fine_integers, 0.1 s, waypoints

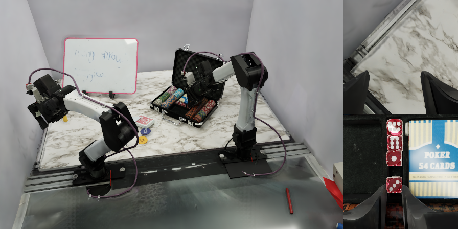R 350 -147 48, 45 53 -72, 74 -68 -4, 17. L 167 478 169, 52 54 -66, 72 -70 -1, 61. Camera -797 143 928, 77 -13 -63, -17 -99 0
34987,-14738,4761,-24256,-10441,-9492,1689,16706,47842,16893,-23978,-10047,-10788,6121

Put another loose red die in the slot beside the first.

35952,-14355,6140,-23814,-10412,-10174,1065,16728,47783,16895,-23976,-10019,-10795,6134
